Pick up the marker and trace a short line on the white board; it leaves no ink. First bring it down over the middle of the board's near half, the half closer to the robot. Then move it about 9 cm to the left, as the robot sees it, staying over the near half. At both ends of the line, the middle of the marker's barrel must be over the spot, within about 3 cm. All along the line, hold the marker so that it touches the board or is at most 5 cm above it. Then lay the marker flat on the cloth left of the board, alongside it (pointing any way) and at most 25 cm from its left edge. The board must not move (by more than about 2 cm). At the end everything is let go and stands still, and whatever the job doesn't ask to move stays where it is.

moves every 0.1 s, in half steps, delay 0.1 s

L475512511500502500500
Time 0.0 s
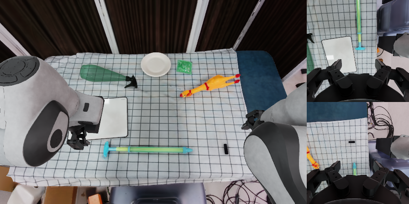C564 R567641282499600498494498400085e560555165 L443640292500600501494501400085e435555175

L452522520500506500500
L414540535500510500500
L397548544500512500500
L388552550500512500500
L390550550500514500500
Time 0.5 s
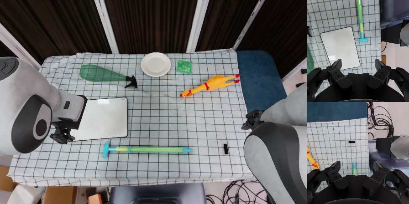C564 R567641282499600498494498400085e560555165 L424649299500600501486501401085e434551184

L392550549500514500500
L391550546498512500500
L388550548498514500500
L390550550500514500500
L392550551500512500500
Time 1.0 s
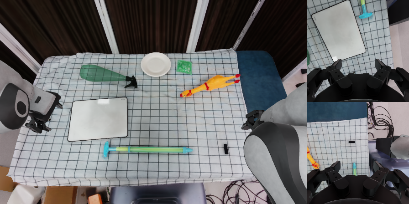C564 R567641282499600498494498400085e560555165 L395662311500600500474500404085e430548209

L392550547500512500500
L392550549500514500475
L392550549500514498475
L392554549500512498478
L394558549500512498488
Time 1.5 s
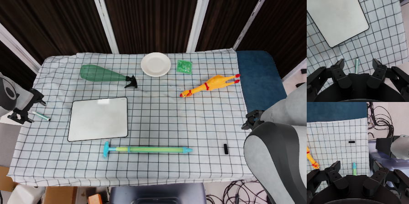C564 R567641282499600498494498400085e560555165 L367676323500600500462500407068e426554237

L403568545500512500500
L414576542500510500500
L446568528500506498500
L474554516
L494522507
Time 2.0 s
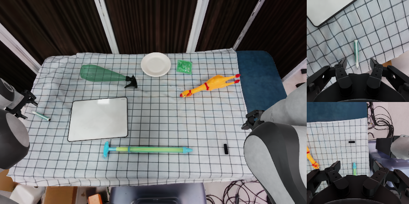C564 R567641282499600498494498400085e560555165 L346694331500600499455499411060e417569259

L499504504
hold
hold
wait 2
L502524500500496500500
L503546503500492500500
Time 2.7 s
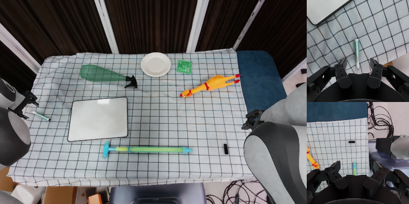C564 R567641282499600498494498400085e560555165 L346696332501600500455500411060e416571261

L501562504500492502500
L501558506500494502500
L499536504
L497524503
L498514501
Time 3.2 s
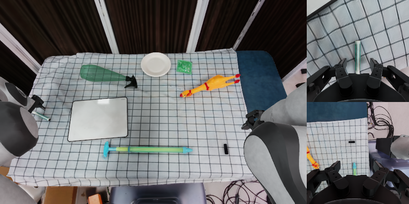C564 R567641282499600498494498400085e560555165 L347708332500600499459499409060e414576265

L498512501
L498508501502500500460
L497504503502500500460
L500502502500500500460
L500502500500500500460
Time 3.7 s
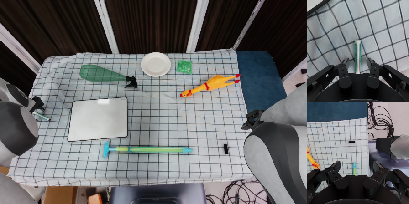C564 R567641282499600498494498400085e560555165 L346710332500600500460500409043e413577266

L500502500500500500462
L498502501500500500472
L500502502500500500481
L500502502500500500487
L500502500500500500487
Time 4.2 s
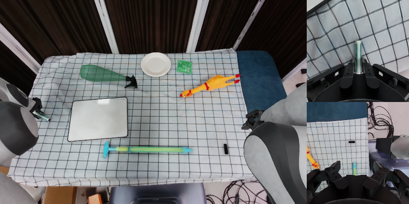C564 R567641282499600498494498400085e560555165 L346710332500600500460500409014e414576265

L500502500500500500487
L500474500
L502448500
L520412494
L538400486
L573420476
L593442471
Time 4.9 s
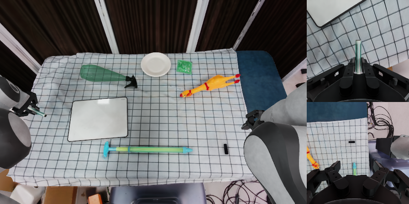C564 R567641282499600498494498400085e560555165 L352693332501600500459501409014e418568258

L613470467
L616482468
L619494466
L619498466
L619496466
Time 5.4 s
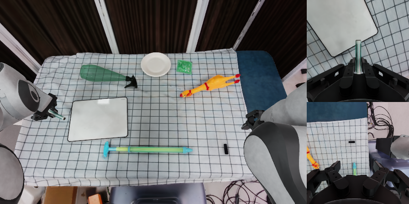C564 R567641282499600498494498400085e560555165 L381688325501600500459500409014e428556243

L617496466
L616498468
L616502470
L605520471
L594534475
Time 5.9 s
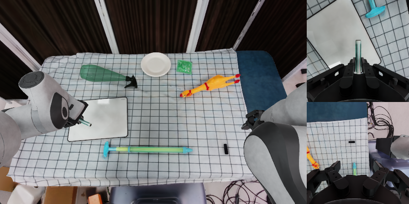C564 R567641282499600498494498400085e560555165 L413688317500600499459500409014e434551232

L559554483
L535564490
L509556498
L504542499
L501514502
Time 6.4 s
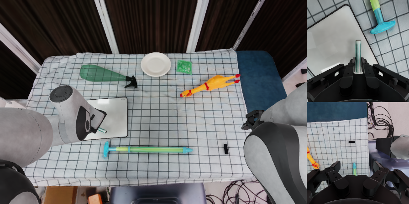C564 R567641282499600498494498400085e560555165 L424702314500600499460499408014e437553239

hold
L500496500
L500496498
L501496496
hold
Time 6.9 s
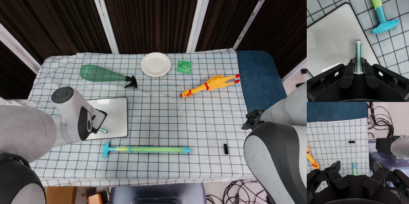C564 R567641282499600498494498400085e560555165 L424704314500600500460500409014e438554241

hold
hold
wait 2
L485500501
L469500501
L459500501
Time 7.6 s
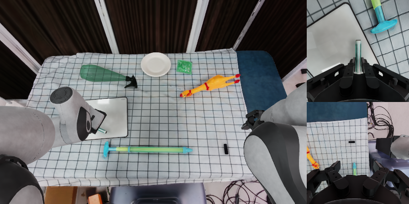C564 R567641282499600498494498400085e560555165 L423703314500600500460500409014e437554240

L461502501
L467502502
L464502504
L463502502
L463502502
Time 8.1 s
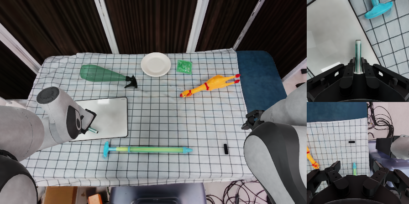C564 R567641282499600498494498400085e560555165 L412703314500600500460500409014e434555241

L465502502
L464502504
L467502502
L467504502
L483502502
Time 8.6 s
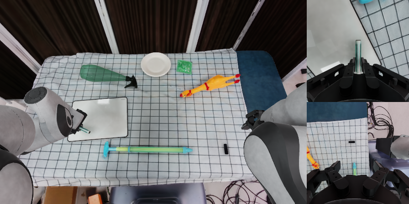C564 R567641282499600498494498400085e560555165 L403703314500600500460500409014e432555242

L495502503
L504502501
hold
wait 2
L500474502
L497446503
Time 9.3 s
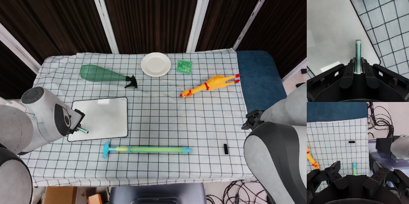C564 R567641282499600498494498400085e560555165 L401703314500600500459500409014e431555242

L471430508
L444438511
L404468523
L386484531
L376504537
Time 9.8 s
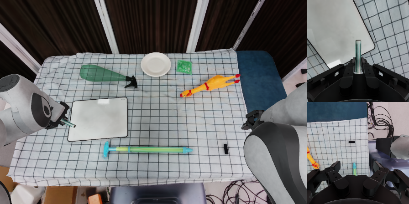C564 R567641282499600498494498400085e560555165 L387689318500600500460500408014e429554237

L382512538
L400530534
L411544528
L449562517
L474566512
